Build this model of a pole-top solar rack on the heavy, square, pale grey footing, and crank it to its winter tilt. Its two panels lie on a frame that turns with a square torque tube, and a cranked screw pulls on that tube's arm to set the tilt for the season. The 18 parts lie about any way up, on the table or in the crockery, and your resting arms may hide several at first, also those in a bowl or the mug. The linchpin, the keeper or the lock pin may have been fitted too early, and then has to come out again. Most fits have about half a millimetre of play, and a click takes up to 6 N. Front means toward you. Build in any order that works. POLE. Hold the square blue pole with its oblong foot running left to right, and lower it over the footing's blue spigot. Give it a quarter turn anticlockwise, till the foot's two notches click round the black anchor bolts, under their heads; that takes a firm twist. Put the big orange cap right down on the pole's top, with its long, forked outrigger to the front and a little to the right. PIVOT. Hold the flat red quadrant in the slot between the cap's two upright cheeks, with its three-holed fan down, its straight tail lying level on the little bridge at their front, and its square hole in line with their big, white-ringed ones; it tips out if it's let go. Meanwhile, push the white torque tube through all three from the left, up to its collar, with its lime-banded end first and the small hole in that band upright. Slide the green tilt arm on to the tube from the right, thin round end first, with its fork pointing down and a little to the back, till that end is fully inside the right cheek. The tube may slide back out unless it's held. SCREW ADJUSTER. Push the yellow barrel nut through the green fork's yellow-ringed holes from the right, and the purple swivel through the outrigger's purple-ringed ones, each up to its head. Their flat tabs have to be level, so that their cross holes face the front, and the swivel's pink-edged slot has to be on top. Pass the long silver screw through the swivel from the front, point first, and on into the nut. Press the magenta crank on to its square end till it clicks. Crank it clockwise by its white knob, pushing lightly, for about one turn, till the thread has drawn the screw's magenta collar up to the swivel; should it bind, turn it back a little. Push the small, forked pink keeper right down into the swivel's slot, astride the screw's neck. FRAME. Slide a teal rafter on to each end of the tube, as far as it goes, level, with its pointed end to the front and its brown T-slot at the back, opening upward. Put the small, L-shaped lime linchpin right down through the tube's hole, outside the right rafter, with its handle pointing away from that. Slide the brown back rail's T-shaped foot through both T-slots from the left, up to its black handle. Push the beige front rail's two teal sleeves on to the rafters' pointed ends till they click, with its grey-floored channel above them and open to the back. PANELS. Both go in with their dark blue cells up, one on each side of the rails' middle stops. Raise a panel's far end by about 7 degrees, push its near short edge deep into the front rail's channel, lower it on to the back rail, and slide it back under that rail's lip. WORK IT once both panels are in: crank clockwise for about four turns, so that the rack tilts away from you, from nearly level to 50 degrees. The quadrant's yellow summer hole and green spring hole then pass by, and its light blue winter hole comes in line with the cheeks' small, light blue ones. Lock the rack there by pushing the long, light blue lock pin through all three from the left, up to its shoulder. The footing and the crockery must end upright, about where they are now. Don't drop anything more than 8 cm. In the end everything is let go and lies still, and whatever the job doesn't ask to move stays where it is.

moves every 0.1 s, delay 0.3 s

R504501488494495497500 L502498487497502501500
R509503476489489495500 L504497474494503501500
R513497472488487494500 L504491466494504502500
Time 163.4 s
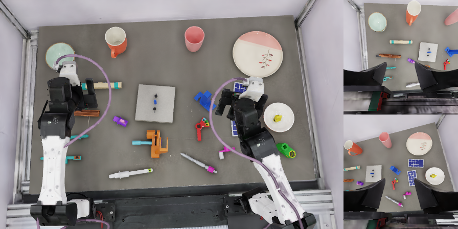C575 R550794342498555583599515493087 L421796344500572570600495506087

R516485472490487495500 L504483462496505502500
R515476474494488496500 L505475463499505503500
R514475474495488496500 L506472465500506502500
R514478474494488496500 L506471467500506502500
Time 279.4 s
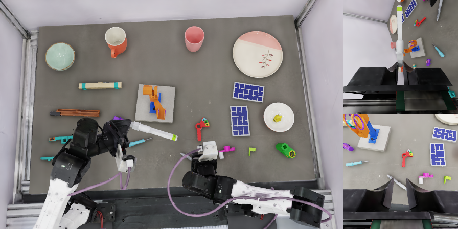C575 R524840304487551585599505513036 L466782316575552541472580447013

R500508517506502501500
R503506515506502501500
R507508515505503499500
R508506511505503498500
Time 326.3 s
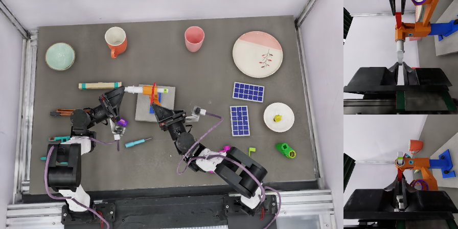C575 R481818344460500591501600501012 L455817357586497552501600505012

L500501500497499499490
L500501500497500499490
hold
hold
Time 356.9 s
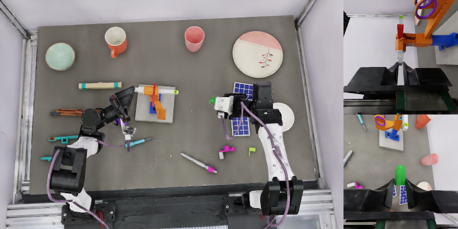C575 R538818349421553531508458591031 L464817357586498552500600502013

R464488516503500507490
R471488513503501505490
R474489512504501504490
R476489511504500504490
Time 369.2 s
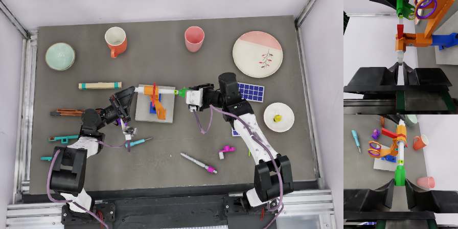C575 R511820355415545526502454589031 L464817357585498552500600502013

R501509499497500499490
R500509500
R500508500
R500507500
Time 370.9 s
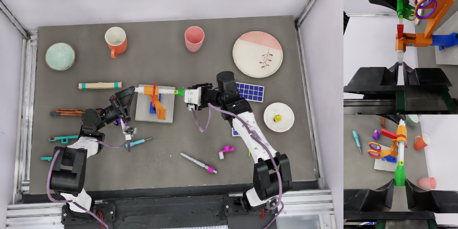C575 R510820355415547524502456590031 L464817357585498552500600502013

R496499501
R496499500
R496500500
R497499500
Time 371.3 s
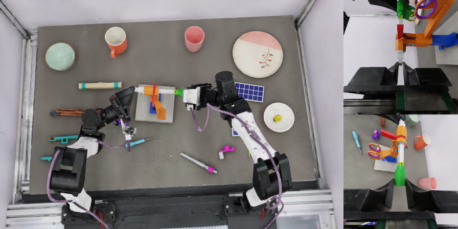C575 R509820355415547525502457590031 L464817357585498552500600502013

R497500500
hold
hold
hold
hold
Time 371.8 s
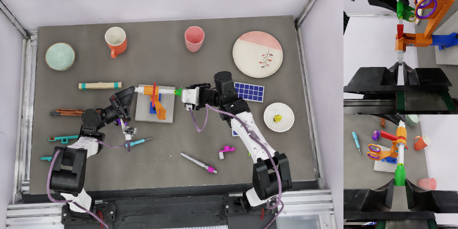C575 R508820356415547525502456590031 L464817357585498552500600502013

hold
R498500501
R495500502
R494500502500501500490
R492500501
R492500501
R492500501500500500490
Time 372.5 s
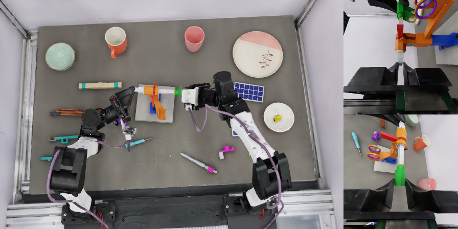C575 R507820356415546524502456590031 L464817357585498552500600502013

R495500501
R497500501
hold
hold
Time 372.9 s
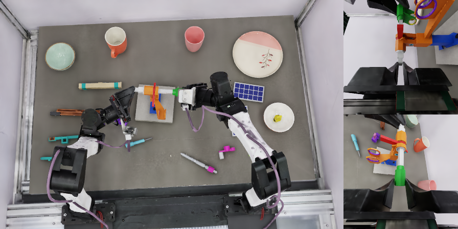C575 R505820356415546525502455589031 L464817357585498552500600502013

hold
R497500501
R493499502
R492500502
R491500502
R495500502
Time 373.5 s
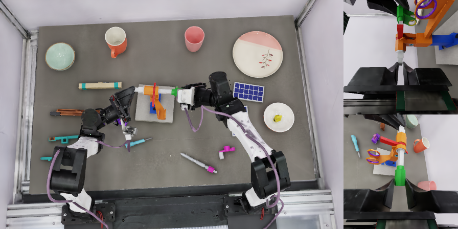C575 R504820356414546524502456590031 L464817357585498552500600502013

R494500502
R493500501
R494500501
R496500501
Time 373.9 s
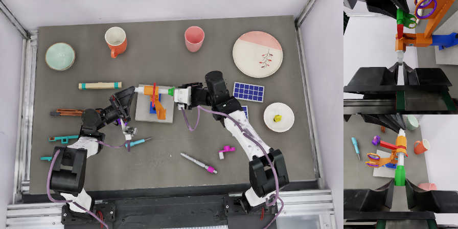C575 R501820356414546524501456590031 L464817357585499552500600502013

hold
hold
hold
hold
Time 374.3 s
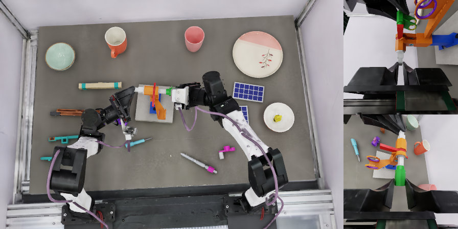C575 R500820356414546524502456590031 L464817357585499552500600502013

R497500501
R494500502
R492500502
R491500502
R493500502
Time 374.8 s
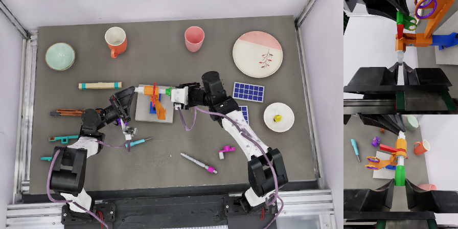C575 R499820356415546524502456590031 L464817357585499552500600502013

R494500501
R493500501
R494500501
R496500501
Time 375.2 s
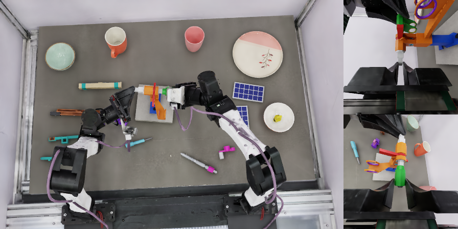C575 R496820356415546524501456590031 L464817357585499552500600502013

hold
hold
hold
R498498499500499500490 L503500498
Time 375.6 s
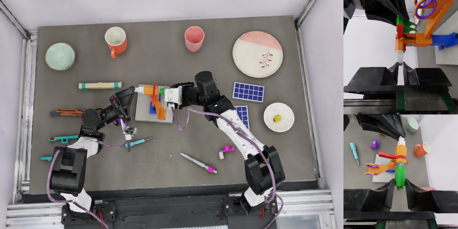C575 R494820356415546524502456590031 L464817357585499552500600502013

R496495497500498501490 L505500497500501500490
R495495497 L505500497
R495495497 L506500496500502500490
R492495498500499501490 L507500496
R490495498 L508500495
R490495498 L508500495500503500490
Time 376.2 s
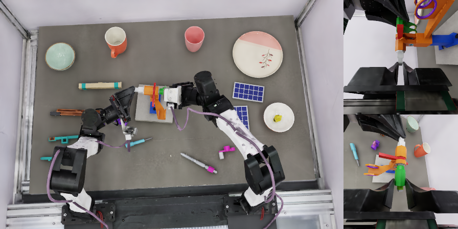C575 R493820356415546524502456590031 L464817357585499552500600502013

R490495498 L508501495500503500490
R490495498 L509501495500503500490
R487494498 L509501495500503500490
R487494498 L509501495501504500490
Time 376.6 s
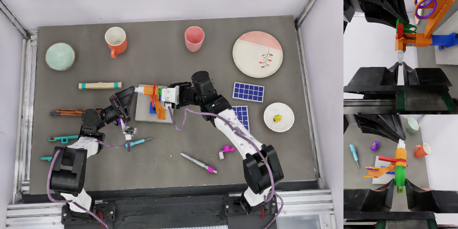C575 R492820356415547524502456590031 L464817357585499552500600502012

R488494497501498501490 L510500495501504500490
R491494497501498502490 L510500495501504500490
R495495497501498502490 L509500495501504500490
R495495497501498502490 L509500495501504500490
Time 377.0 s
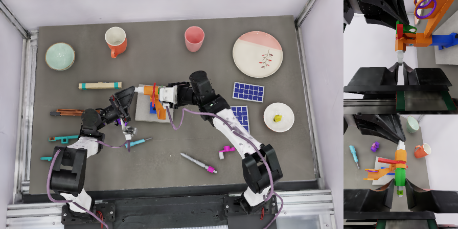C575 R490820356415547524502457590031 L464817357585499553501600502012

R495494497501498502490 L509500495501504500490
R495495497501498502490 L509500495501504500490
R495495497501498501490 L509500495501504500490
R495495497502498501490 L509500495501504500490
R496495498502498501490 L509500495501504500490
R496495498501498501490 L509500495501504500490
R496495498 L509500495501504500490
R496495498 L509500495501504500490
R496495498 L509500495501504500490
R496495498 L509500495501504500490
R496495498 L509500495501504500490
R496496498 L509500495501504500490
R496496498502498502490 L509500495501504500490
R497496498501498502490 L509500495501504500490
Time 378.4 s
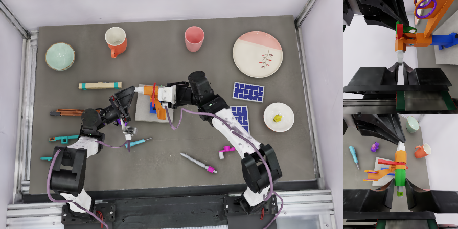C575 R490820356415547525502457590031 L464817357585499553501600502012

R497496498501498502490 L509500495501504500490
R497496498 L509500495501504500490
R497496499 L509500495501504500490
R497496499 L509500495501504500490
R497496499 L509500495501504500490
R497496499 L509500495501504500490
R497496499 L509500495501504500490
R497496499 L509500495501504500490
R497496499 L509500495501504500490
R497497499 L509500495501504500490
R497497499 L509500495501504500490
R499499500501499501490 L504500497501502500490
R500500500500500500490 L499499500500500500490
R500500500500500500520
R500500500500500500520
R500500500500500500519
R514511507498506495500
R529521517496512491500
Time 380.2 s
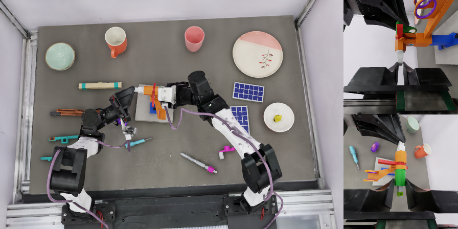C575 R487818355414545522500456590039 L464817357585499553501600502012

R531523518495514490500
R526523514495512490500
R524520505495509491500 L500500500
R522515500496507492500
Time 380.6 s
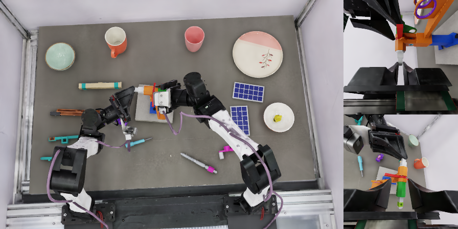C575 R482814352409539516496453588050 L464817357585499553501600502012

R519511499497505494500
R518506498499504495500
R516504497499503496500
R514505495499503496500
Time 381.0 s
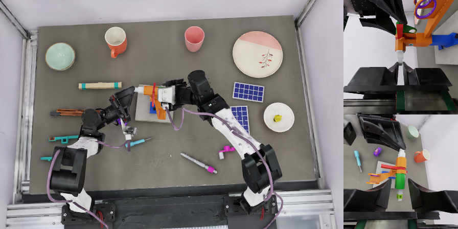C575 R488817355413544521500457590050 L464817357585499553501600502012

R514505495499503496500
R514505496499502497500
R514505497499502497500 L500501500
R513506497499502497500
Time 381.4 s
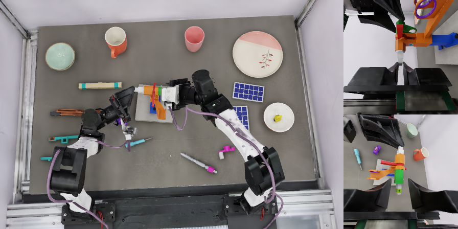C575 R491815355413544522501456590050 L464817357585499553501600502012

R509508496498502497500
R506509495498501497500
R504510495498501497500
R504510496498501497500
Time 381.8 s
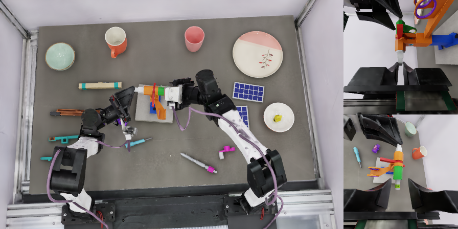C575 R494813355414544524502455590050 L464817357585499553501600502012

R504509496498501497500
R503508497
R503506498
R502503500
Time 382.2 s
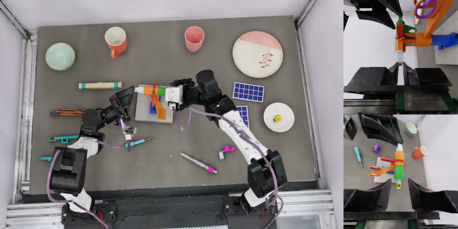C575 R494814354414545523501457590050 L464817357585499553501600502012

R501501501
hold
hold
hold
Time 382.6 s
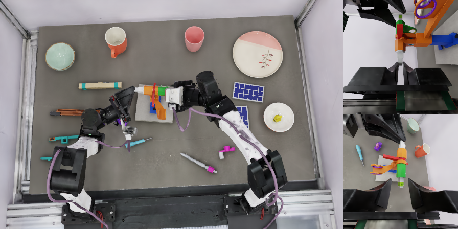C575 R495816354415547523501458591050 L464817357585499553501600502012

hold
hold
R514504502501502496500
R528510504502504490500
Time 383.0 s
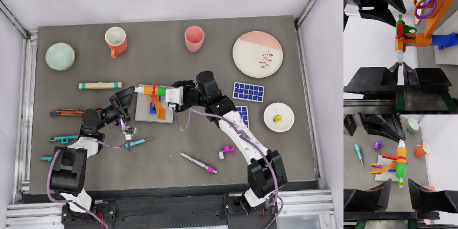C575 R495816354415548524501457590050 L464817357585499553501600502013

R540515504502505485500
R548520508502507483500
R549524509501508481500
R545526509501508482500
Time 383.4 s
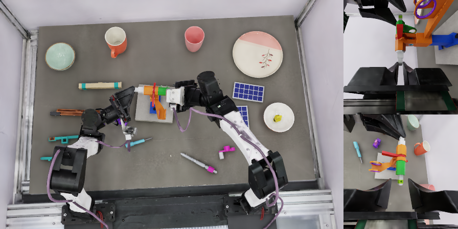C575 R500817355419552527501455589050 L464817357585499553501600502013

R545526507500508481500
R547524505500507481500
R545521504499507482500
R547520502499506481493
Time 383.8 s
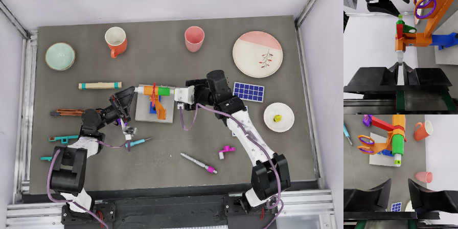C575 R514822359430563535501452588050 L464817357585498553501600502013

R548520500498505481493
R545519499498504482495
R547518497497504482500
R548517494496504481500
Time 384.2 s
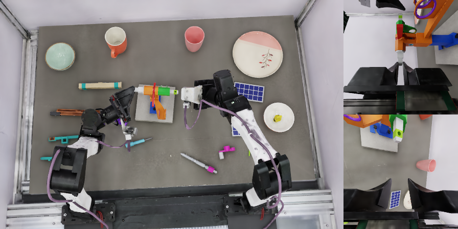C575 R527826361445573539499452588044 L464817357585498553501600502013

R543516493496503482500
R545516491495503482493
R547515489494502481493
R544514488494502483494
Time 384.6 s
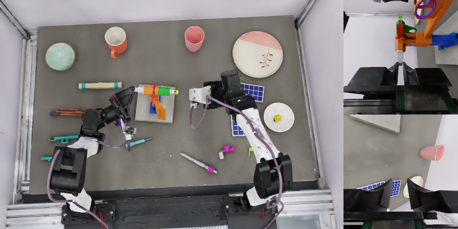C575 R538829361457581541495453588043 L464817357585498553501600502013

R546514486493501482495
R546513484492500481500
R541512484492500483500
R543511481491500482500
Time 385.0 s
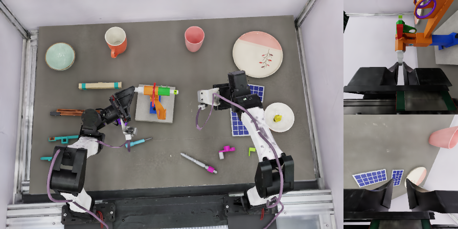C575 R552832360474588539490457590035 L464817357585498553501600502013

R545510479490499482500
R541509480490499483500
R543508478489499483500
R543507475488498482500
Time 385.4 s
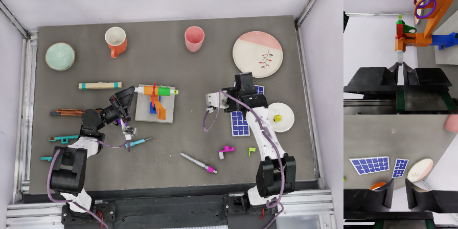C575 R564834357488593535484463592033 L464817357585498553501600502013

R537507476488498484500
R540506473487498484500
R541505472485498483500
R535505474487498486500
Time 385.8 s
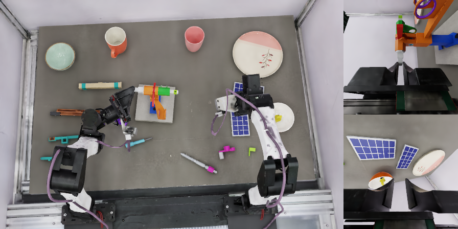C575 R576835353502596528479473594033 L464817357585498553501600502013

R537503474486498485500
R535503475486497486500
R531502477487497488500
R527507481489498490500
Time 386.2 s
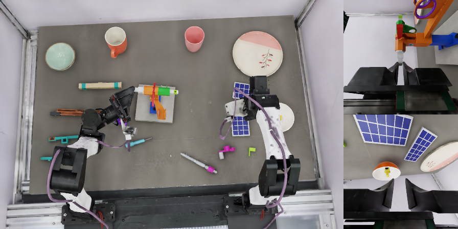C575 R586835348514597521475483595033 L464817357585498553501600502013

R522511485491498492500
R520514488493499494500
R515512491495499495500
R511512495496500497500
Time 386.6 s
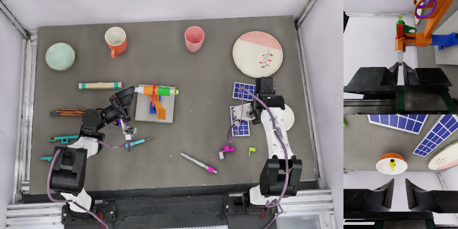C575 R594835345523596514472492596033 L464817357585498552501600502013

R507512496496500498500
R505513495496501499500
R505516494496501499500
R505518493495502499500
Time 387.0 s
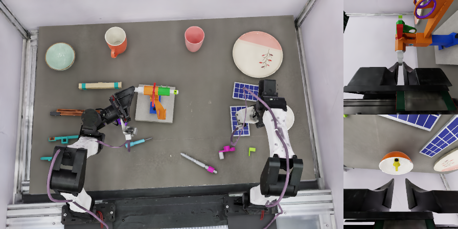C575 R597837343525596513471495596033 L464817357585498552501600502013

R505518493495502500500
R505515495495502500500
R504514495495501500500
R502514495495501500500
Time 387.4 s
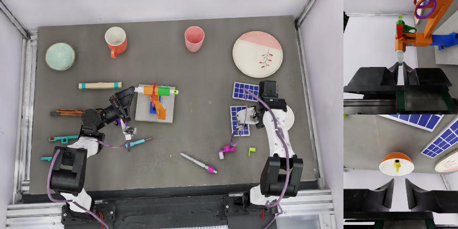C575 R598839343525596512472495596033 L464817357585498552501600502013

R501514495495501500500
R501514495495501500500
R501513494495501500500
R501512495495501500500
